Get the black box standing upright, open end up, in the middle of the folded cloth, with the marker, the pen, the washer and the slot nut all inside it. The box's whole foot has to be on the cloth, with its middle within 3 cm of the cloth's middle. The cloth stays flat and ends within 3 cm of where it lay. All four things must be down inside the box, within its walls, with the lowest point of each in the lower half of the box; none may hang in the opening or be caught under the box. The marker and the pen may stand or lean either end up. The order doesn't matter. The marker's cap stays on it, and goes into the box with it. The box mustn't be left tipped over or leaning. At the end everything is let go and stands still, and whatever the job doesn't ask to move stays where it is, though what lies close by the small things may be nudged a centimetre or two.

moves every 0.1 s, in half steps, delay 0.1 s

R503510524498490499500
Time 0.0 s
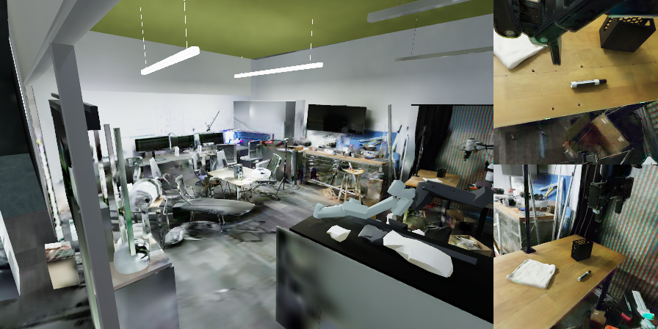C514 R999708999515597522418524448087e999653999

R505520548496480499500
R508536592494464498500
R512548627491452499500
R513560650490444497500
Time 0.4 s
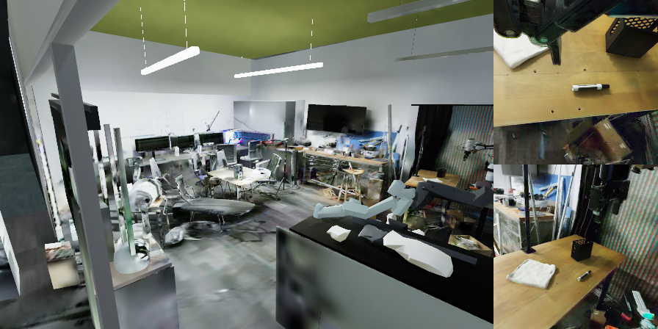C514 R999711999512597522425523438087e999651999

R512566659488438496500
R508568661487436493500
R507566662487434493500
R504562663489434495500
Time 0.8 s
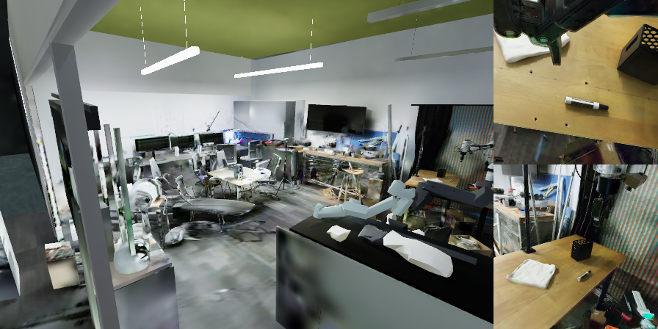C514 R999722999506598518448519417087e999645999

R502556669489434495500
R504554673489434495500
R504554677490434493500
R502556679490434493500
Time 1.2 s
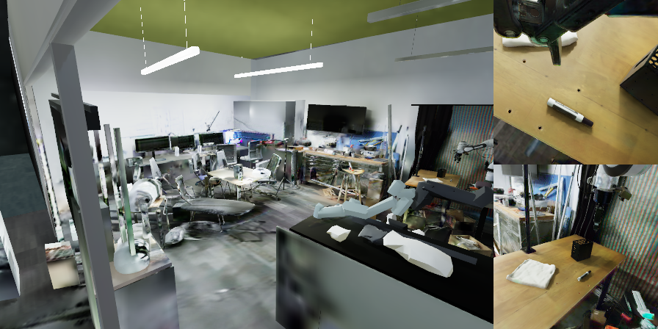C514 R999731999502599514477514404087e999641999

R498558678489434495500
R496560677488434496500
R497562680488432496500
R496572674488428496500
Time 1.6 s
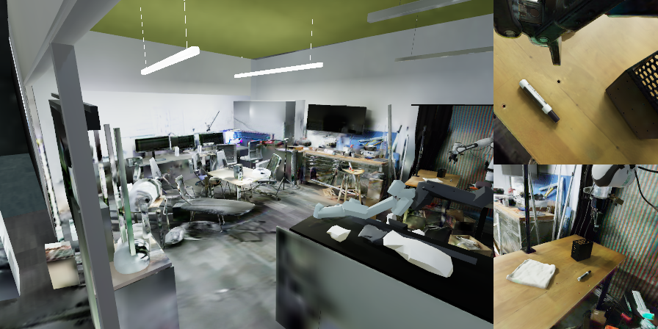C514 R999740999500600508510508401087e999642999

R496580667488424496500
R496592643490432497500
R498598619490442497500
R495588585491456499500
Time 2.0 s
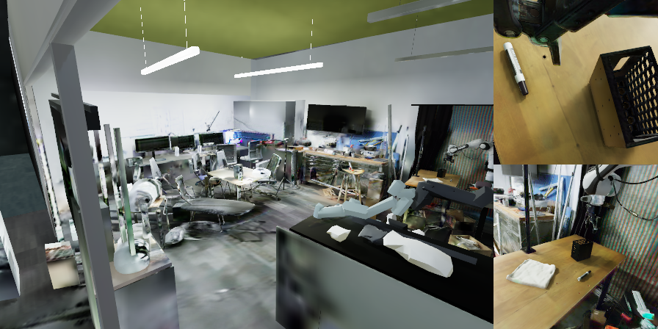C514 R999753999500600502543502410087e999648999

R491572560494464501500
R486540540498476503500
R485512528499486504500
R486494522501492506500
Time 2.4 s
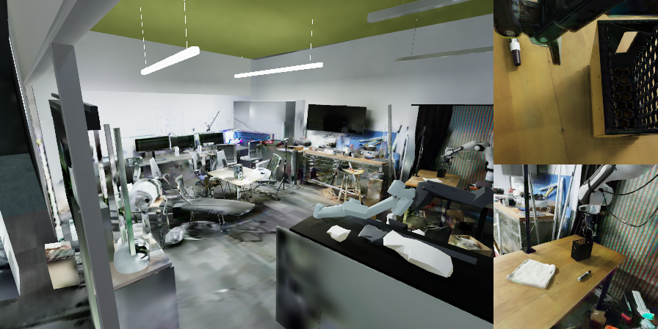C514 R999764999503600499555497416087e999653999

R489486519503496507500
R491488516501498506500
R493490513
R495492511
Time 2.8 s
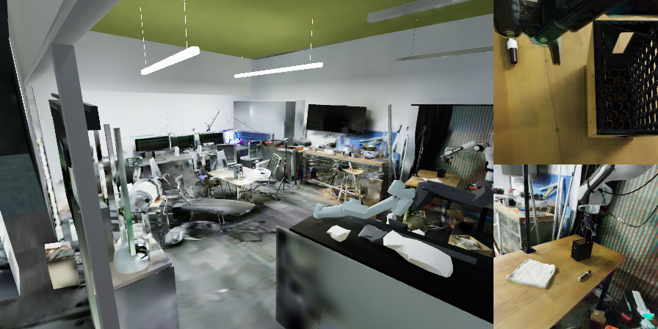C514 R999763999501600500556499417087e999654999

R495496507
hold
hold
R500504497
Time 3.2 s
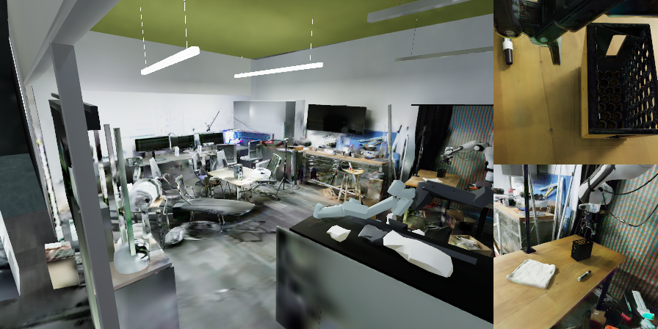C514 R999762999500600500556500417087e999654999

R501502498
R502500497
hold
hold
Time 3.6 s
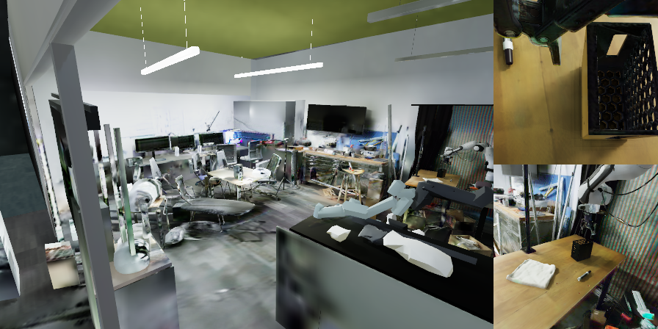C514 R999763999500600500556500417087e999654999

hold
R501514491500500500460
R500530486500502500460
R500558480500502500460
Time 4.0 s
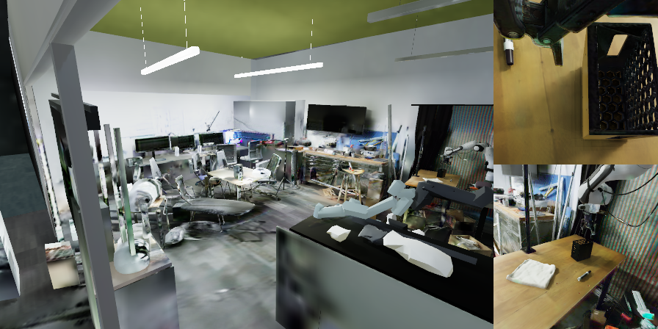C514 R999763999500600499556499417074e999655999

R499582477502502501466
R499586484504502501476
R500582493504500501486
R500564497
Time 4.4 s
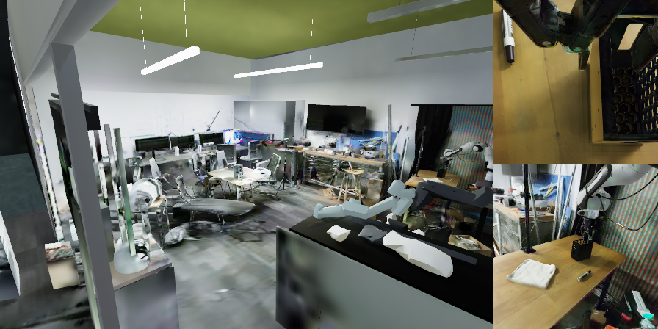C514 R999774999501600497556497417040e999657999

R500548500506500502500
R499528502508500503500
R500514500508500503500
R500506500506500502500
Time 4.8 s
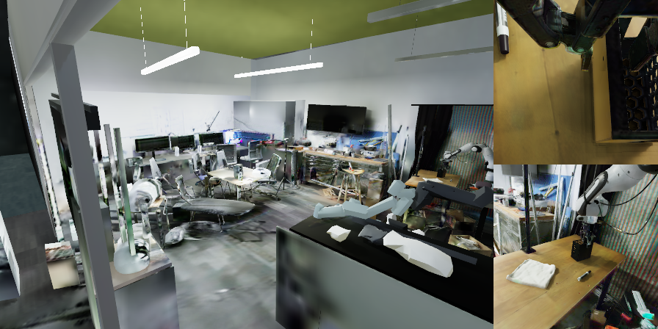C514 R999779999501600497555497417040e999658999

R500502497506500502500
R500502497506500502500
R500502497506500502500
R501502496
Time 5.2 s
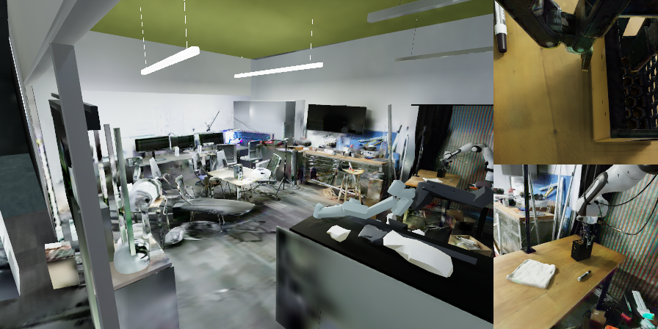C514 R999780999501600498555498417040e999659999

R500500493
R500496493
R499492494
R501492496
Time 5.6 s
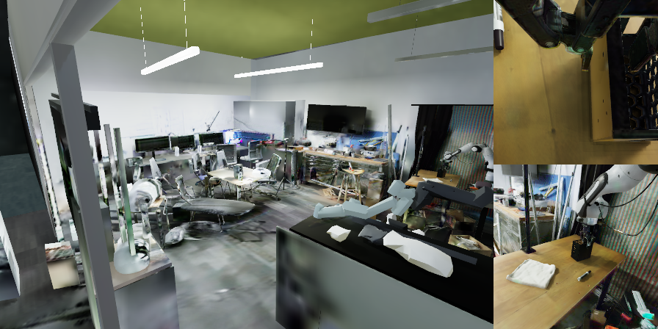C514 R999780999500600500555500417040e999658999

R501494498
hold
hold
R502504501
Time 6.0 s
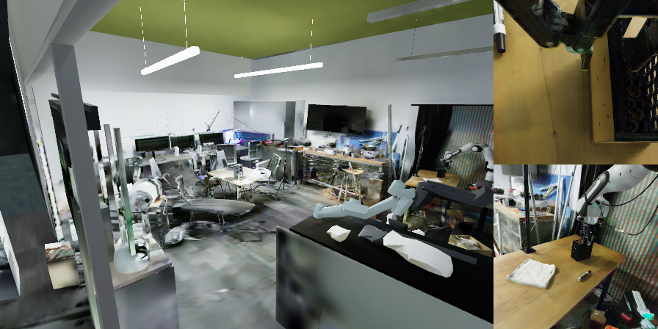C514 R999779999500600500555500417040e999657999

R500504503
R500504503
R500504503
R500504503500500500460
R500504503500500500460
R500502503500500500463
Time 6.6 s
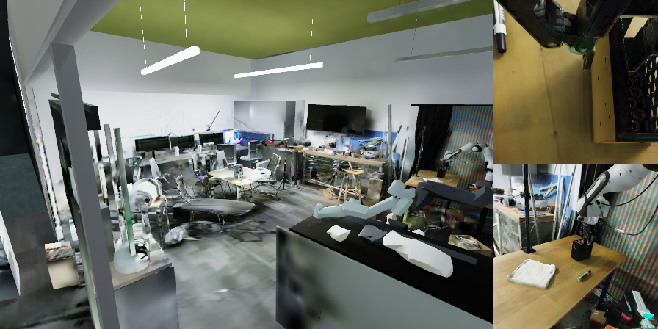C514 R999779999500600500555500417026e999657999

R500502503500498500473
R500502503500498500483
R500502503500498500487
R499502502500498500488
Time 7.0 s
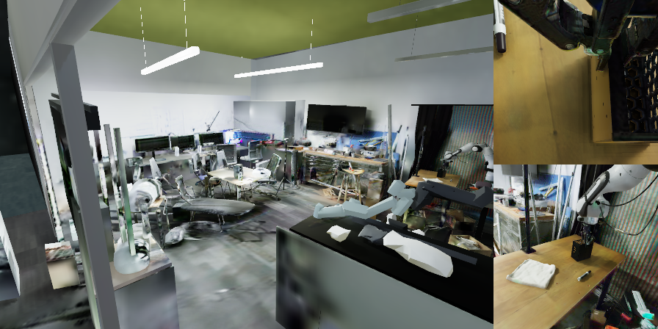C514 R999779999500600500555500417012e999657999

R499502502500500500488
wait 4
R499488502
R499474502
R499444502
R499414502
R485380490
R475356473
R445370446
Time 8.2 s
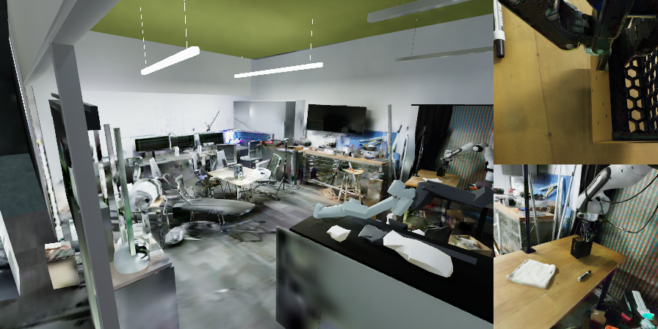C514 R999770999498600501556501417012e999655999

R418394422498502496490
R398432405
R391460398497502493490
R396478394497502493490
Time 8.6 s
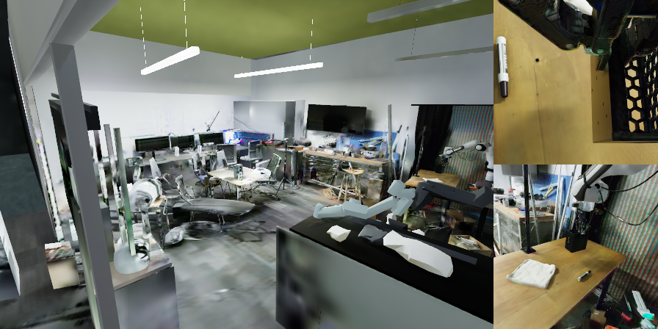C514 R999759999498600500558502418012e999651999

R402482396499504494490
R406478398499504494490
R408474402501504496490
R407472404501504496490
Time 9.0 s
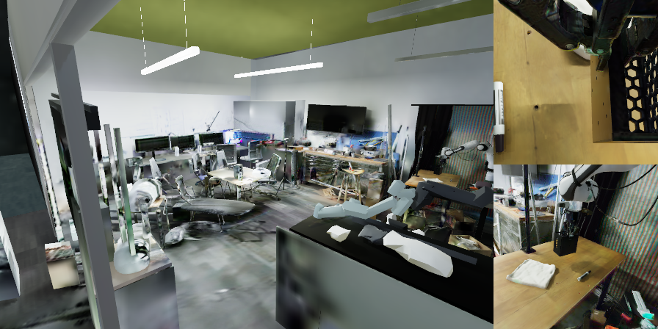C514 R999760999498600499559500419012e999650999

R407472404502504497490
R407474406501504496490
R409476408502504494490
R408476409502504494490
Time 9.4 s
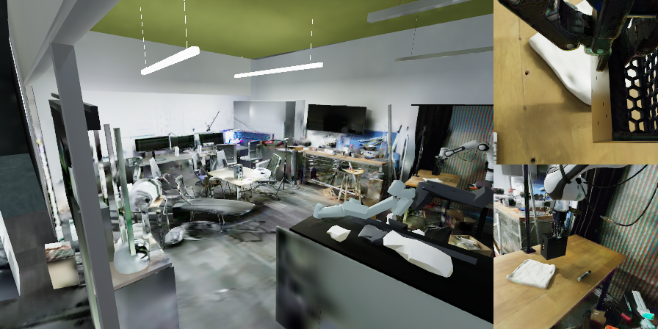C514 R999759999498600498560500420012e999650999

R404476414503506495490
R407488424503506495490
R408500432503504495490
R432526454505504493490
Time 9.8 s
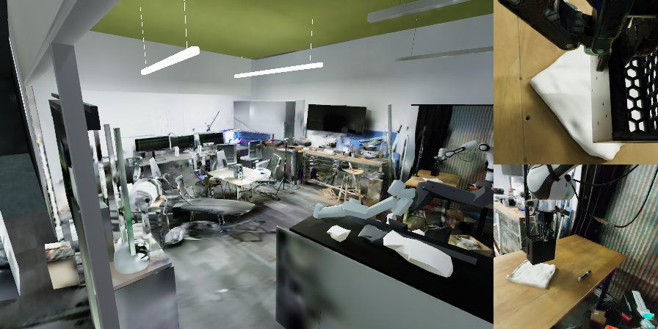C514 R999759999497600498561500420012e999650999

R451548475505506493490
R474556499505506493490
R487556511505506496490
R494544518505506496490
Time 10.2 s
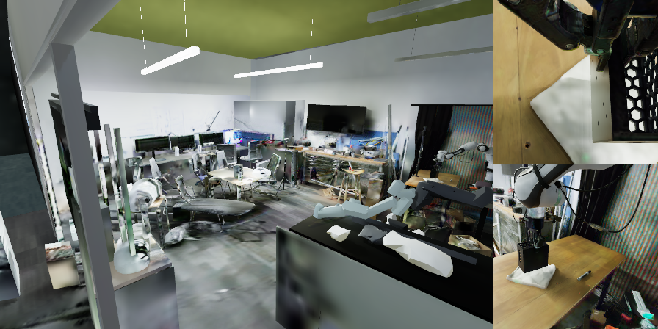C514 R999768999499600497561498421012e999653999

R496532517507506497490
R498520513507506497490
R498514513506506499490
R499508512506506499490
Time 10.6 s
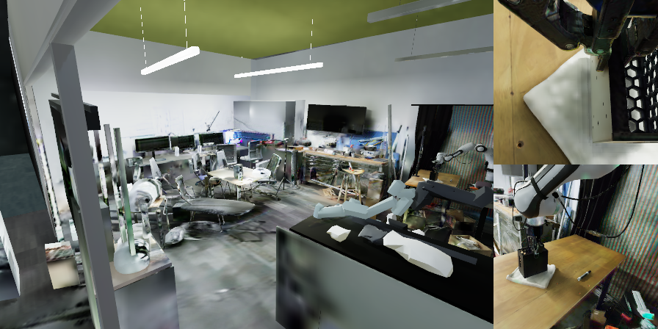C514 R999775999500600497561498420012e999655999

R500506510506506499490
R501502508506504499490
R501506508506504499490
R503508507506504499490
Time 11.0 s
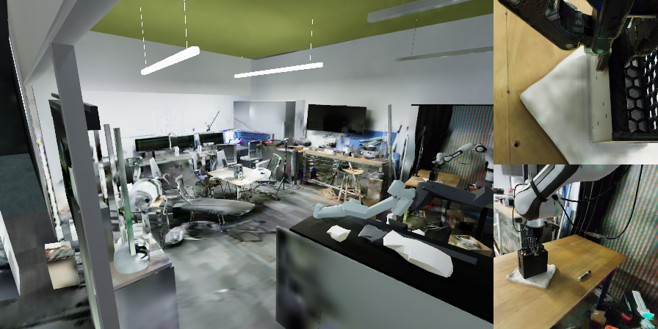C514 R999776999499600497560498420012e999656999

R503508507505504496490
R503508507505504496490
R504508505505504496490
R503508507504504498490
R504508505504504498490
R504508505504504498490
R504508505504504498490
R504506505
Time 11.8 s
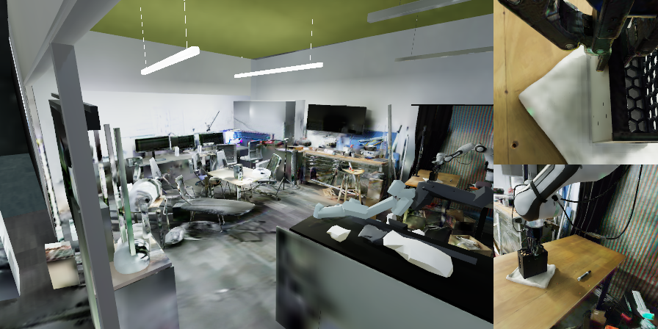C514 R999776999499600499560499420012e999656999

R505506503
R505506503
R506506502
R506506502
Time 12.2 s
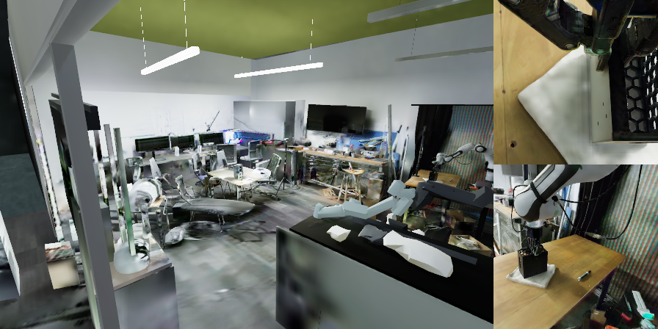C514 R999776999499600499559500419012e999656999

R506506502
R506506502
R506506502
R506506502
R506506502
R506506502501500498522
R506506502501500498522
R504506501501500498522
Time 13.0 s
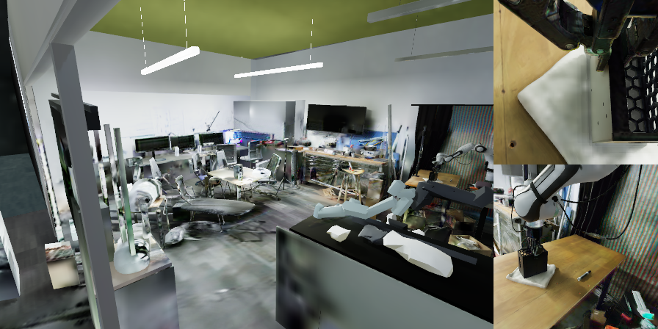C514 R999777999500600500559500419022e999656999

R501496498500500500512
R497484498
R495476497
R495476497
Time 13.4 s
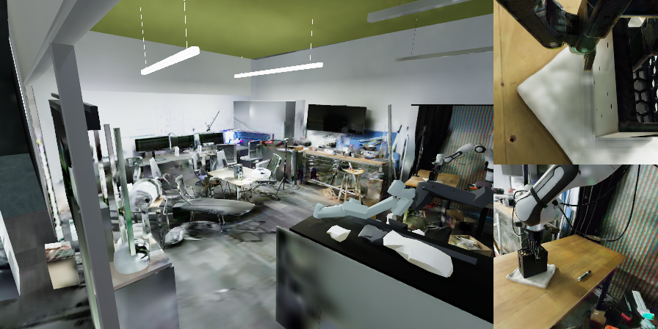C514 R999780999501600500559499419034e999657999

R497480498
R498486496
R502494494
R503500492
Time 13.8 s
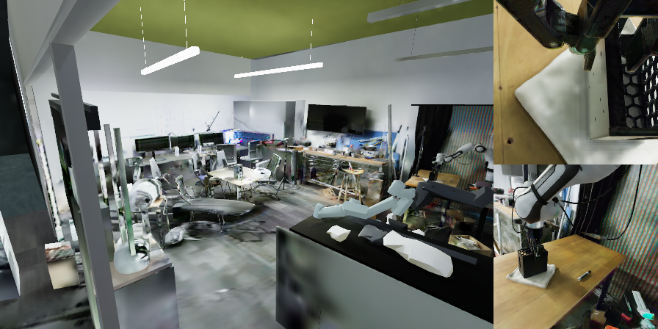C514 R999776999499600501559501419034e999656999

R505504493
R506486495
R505470496
R504432498
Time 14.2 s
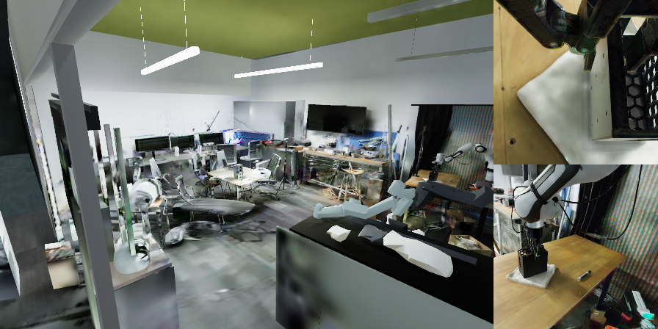C514 R999776999500600500559500419034e999655999

R502402497
R526390467499512494500
R553392437500522490500
R583434402500534483500
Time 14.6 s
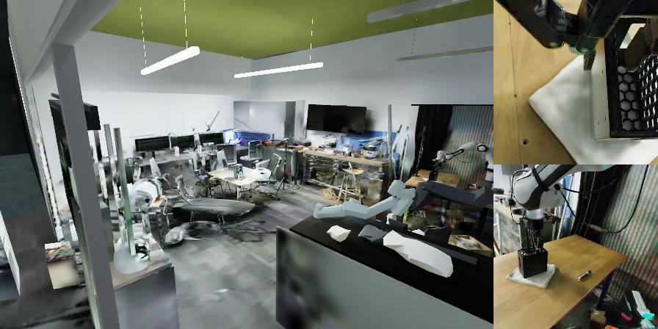C514 R999762999502600499555498417034e999651999

R606476376502544477500
R622512364504548474500
R627532360504548474500
R628540363504546474500
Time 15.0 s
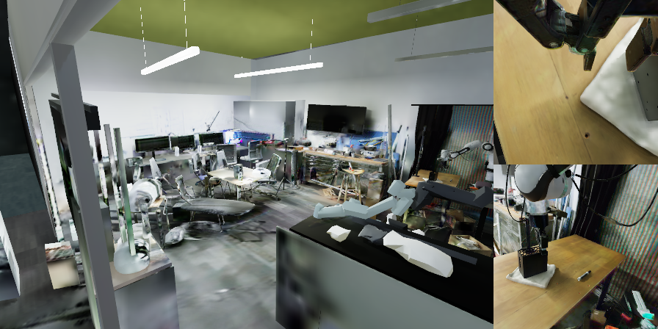C514 R999760999514599497534492406034e999645999

R627542364505546476500
R625542366505548476500
R624542368506548475500
R622544368506550475500
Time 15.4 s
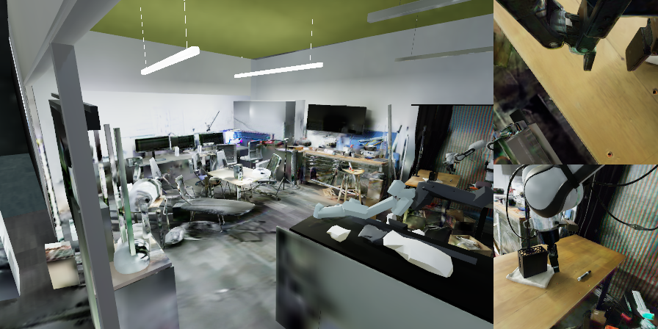C514 R999767999526596492508489401034e999642999

R619546369506550475500
R615548366505552476500
R612550364504552478500
R609554364502552477500
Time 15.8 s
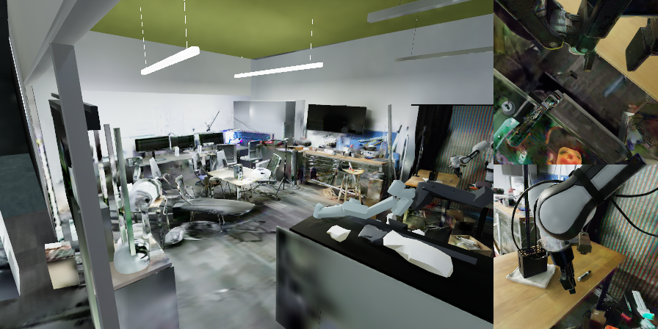C514 R999775999537592486482492402034e999641999

R609556364502554477500
R605566371502554477500
R603576377504556478500
R587590400505540486500
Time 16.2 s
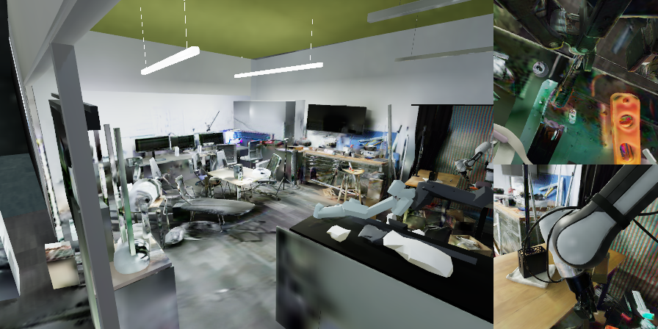C514 R999784999546585475456497410034e999640999

R573600419505524493500
R550594444503512500500
R532584462502506501500
R511558478
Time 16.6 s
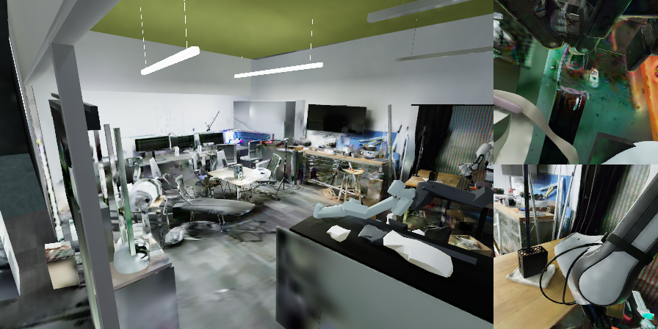C514 R999796999546584472449500414034e999641999

R499538487
R491522491
R487514493
R487510493502504504500
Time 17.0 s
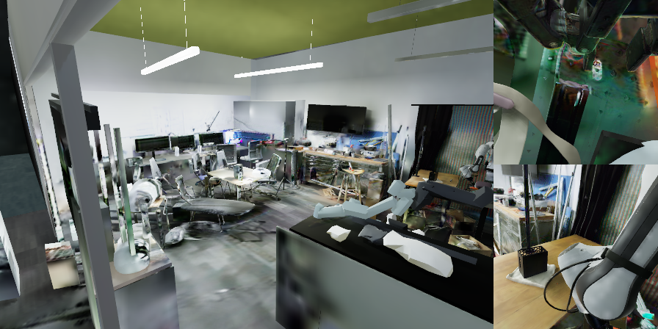C514 R999799999547584472448500414034e999641999

R487510493502504504500
R491510496
R495508497
R500506500
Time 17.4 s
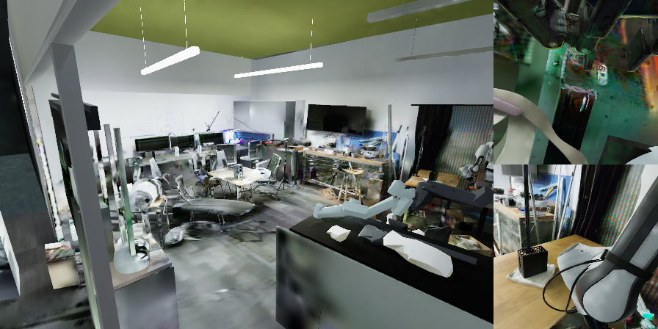C514 R999800999545585472447500415034e999642999

hold
hold
hold
hold
